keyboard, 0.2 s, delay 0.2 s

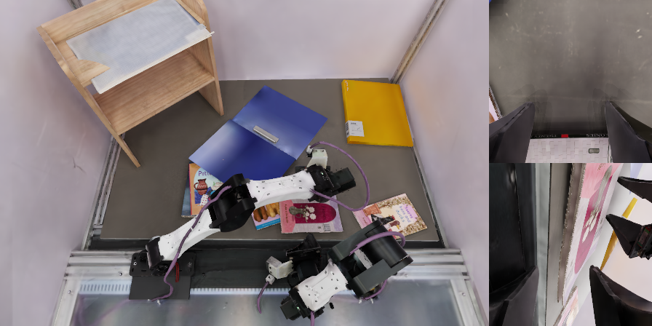R 164 929 227, -13 48 87, -9 -88 47, 43. L 182 930 418, -2 76 64, 100 2 1, 59. Camera 954, -4 87 48, 100 4 0

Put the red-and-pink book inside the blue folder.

R> f1 w2 L> a1
